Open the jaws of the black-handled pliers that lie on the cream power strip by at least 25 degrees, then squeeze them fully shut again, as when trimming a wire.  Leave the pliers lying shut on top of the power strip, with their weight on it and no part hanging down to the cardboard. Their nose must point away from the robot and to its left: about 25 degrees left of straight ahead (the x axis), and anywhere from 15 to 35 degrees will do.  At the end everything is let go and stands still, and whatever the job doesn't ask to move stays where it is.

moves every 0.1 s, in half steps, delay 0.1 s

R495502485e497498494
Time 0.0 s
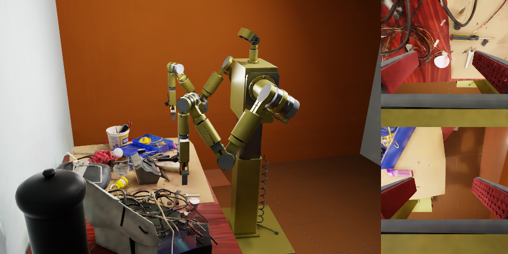C520 R472690801501600501489499599085e513660817 L493690588499600499488500599083e538661581

R477502445498494504500e488494479 L502502504
R462506396495486506500e480488460 L502502504
R457508351493482505500e474480441
R458508317493480509500e471474427
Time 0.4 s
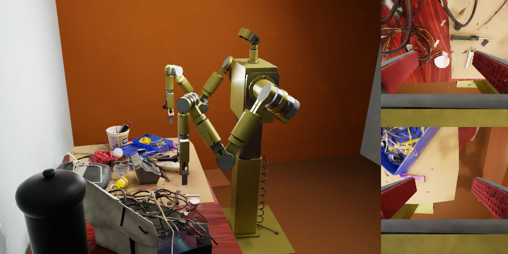C520 R466692785499600499483501598085e511659811 L492690587499600499487500599083e538660581

R466506294493478511500e472466417
R482504281495476514500e473460411
R495500284496476516500e479456409
R508498300496478518500e485454412
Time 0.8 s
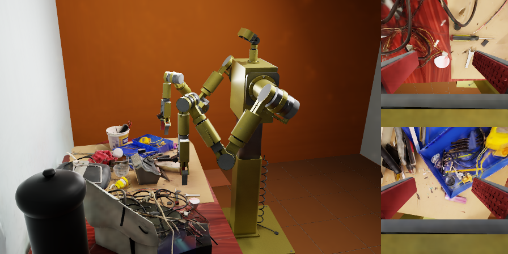C520 R460695740491599493467503594085e506652794 L492690588499600499488500599083e538660581

R516494325496480518500e492456423
R518494357498484516500e497460433
R517494395499488514500e499468450
R510494439497492508500e499480474
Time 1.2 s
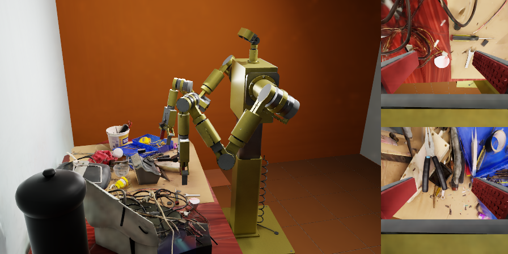C520 R463695705480597489454500589085e504644778 L492690588499600499488500599083e538661581

R504494478e499492490
R500496496
R500496498
R500496498
R498496496
R498496498
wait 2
R494506495496498502490
R489514493490498501490
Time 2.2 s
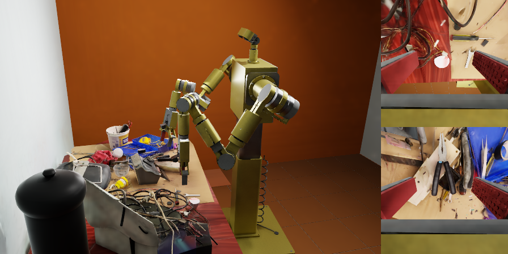C520 R464694699477596487452500588084e504642776 L492690588499600499488500599083e538661581

R482526494484496500492
R479536492480494500500
R479542494480496500500
R480542494482496500500
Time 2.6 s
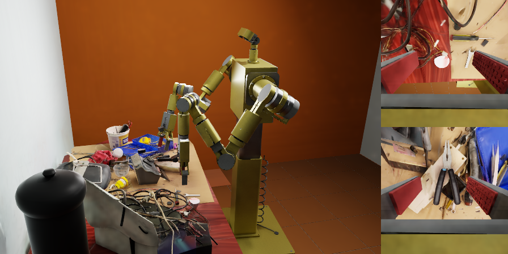C520 R460700696477594473449512585072e506649783 L492690588499600499488500599083e538661581

R484542494488496501500
R488540495490498501500
R494534495e520524504
R498530498e517518492
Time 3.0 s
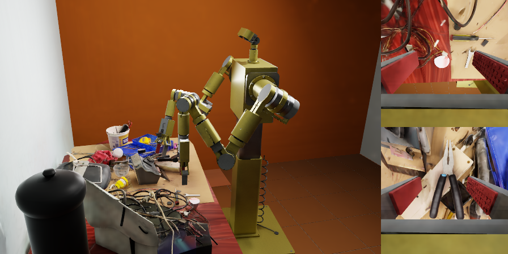C520 R457707694477590464446519582072e508655790 L492690588499600499488500599083e538661581

R503520494
R500516496
R500508498
hold
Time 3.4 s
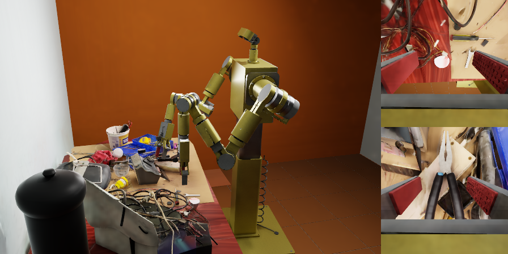C520 R456713694477590464447520582072e511658789 L492690588499600499488500599083e538661581

hold
hold
R500500500500500500460
R500500500500500500460
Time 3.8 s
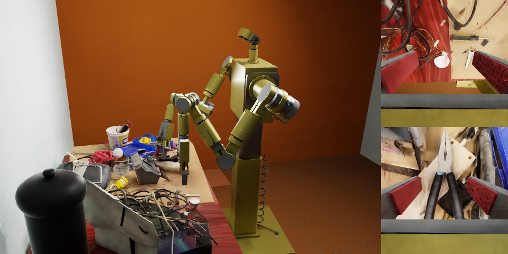C520 R456713694477590464447520582067e511658789 L492690588499600499488500599083e538661581

R500500500500500500460
R500500500500500500460
R500500502500500500460
R500500500500500500460
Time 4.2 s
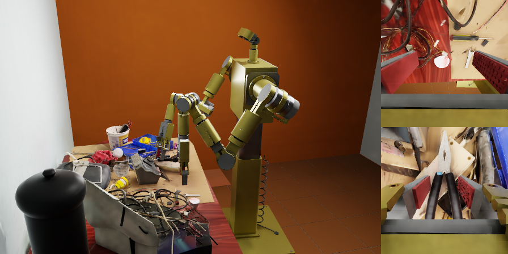C520 R456713694477590464447519582046e511658789 L492690588499600499488500599083e538661581

R500490500
R500478500
R500476500
R498478500
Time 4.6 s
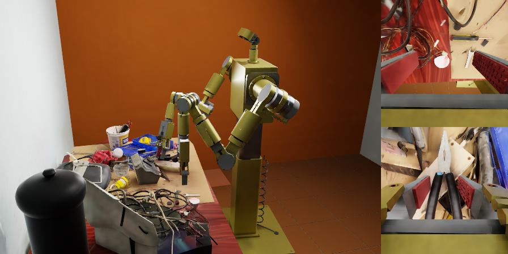C520 R457711695477591464446519582046e510657789 L492690588499600499488500599083e538661581

R498488500
R500496498
hold
hold
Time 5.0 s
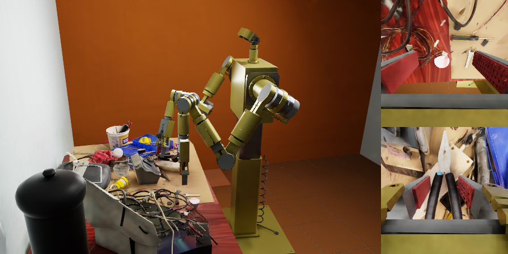C520 R457708694477590464446519582046e510656788 L492690588499600499488500599083e538661581

hold
R503500494504504500490
R505500488510508501490
R506498484510508501490
R506498484508508503490
R506498484508510503490
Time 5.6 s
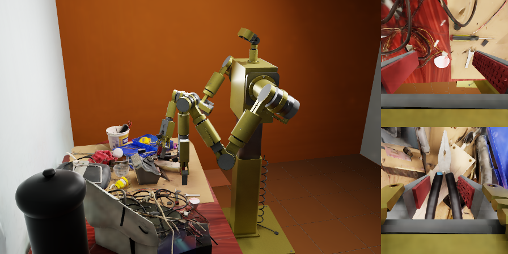C520 R458708692475592471452514586046e510654782 L492690588499600499488500599083e538661581

R506500484510510501490
R506502482510508501490
R506504482508508503490
R505510490504504502490
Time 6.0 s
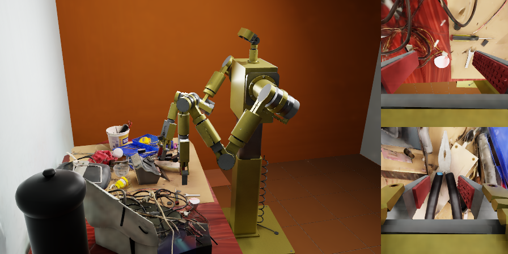C520 R459709689472594479458507591046e510651775 L492690588499600499488500599083e538661581

R502514496
R500514500
R500514502
R500508502
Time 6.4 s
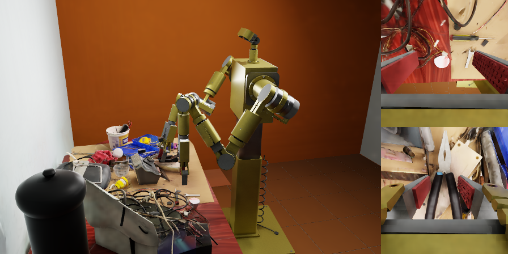C520 R459711688471594480459506591046e511650773 L492690588499600499488500599083e538661581

hold
hold
hold
R500500500500500500528
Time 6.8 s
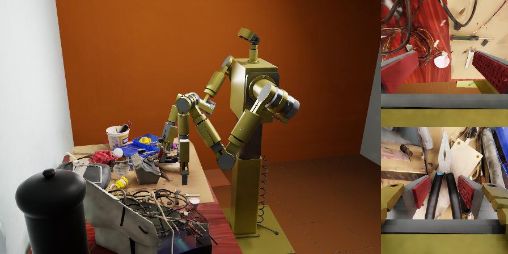C520 R459712688471594481459506591046e511651773 L492690588499600499488500599083e538661581

R500498500500500500528
R500494500500500500526
R500490498500500500510
R506470501
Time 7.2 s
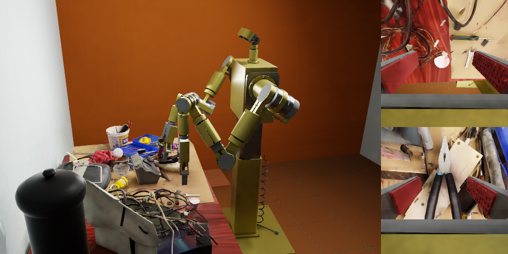C520 R459711689471594481459506591072e511651773 L492690588499600499488500599083e538661581

R512452505
R527452511
R544458519
R527478511
